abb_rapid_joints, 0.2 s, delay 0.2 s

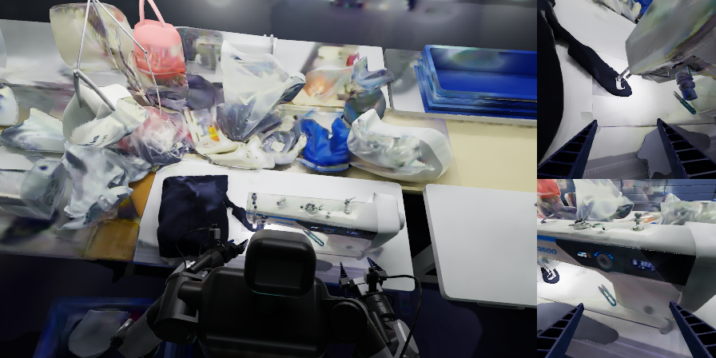R joints 65 -45 -13 -137 5 -16 -46, 243 -314 217, 93 27 -27, 28 -96 -1, 103. L joints 19 37 -21 -128 21 26 49, 328 130 94, 75 -44 -49, -12 -82 56, 75. Camera -154 -4 1401, 52 3 -86, 9 -100 2
T_ROB_R: MoveAbsJ [65.1,-45.1,-12.5,-137.4,4.9,-16.0,-46.5], vmax, fine, tool0;
T_ROB_R: g_MoveTo 103.4;
T_ROB_L: MoveAbsJ [19.0,37.5,-21.4,-128.0,20.7,26.5,49.1], vmax, fine, tool0;
T_ROB_L: g_MoveTo 74.7;

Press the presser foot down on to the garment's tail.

Stop;
